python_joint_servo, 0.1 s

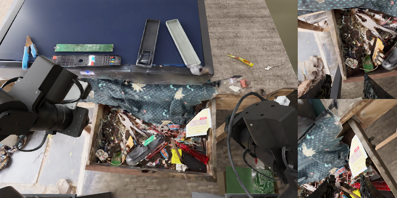R joints 37 47 27 -35 20 71, 215 -224 89, 63 3 -77, -50 -74 -45, 30. L joints -31 70 49 -51 -4 -15, 221 190 96, 28 -9 -96, -28 -96 1, 37. Camera 59 -2 550, 44 1 -90, 0 -100 -1
right.servo_j([0.642, 0.819, 0.473, -0.614, 0.356, 1.247])
right.gripper.move(0.030)
left.servo_j([-0.542, 1.230, 0.850, -0.896, -0.071, -0.261])
left.gripper.move(0.037)

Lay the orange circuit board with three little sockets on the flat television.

right.servo_j([0.988, 1.036, 0.269, -0.132, 0.653, 1.872])
left.servo_j([-0.743, 1.436, 0.746, -0.582, -0.096, -0.400])
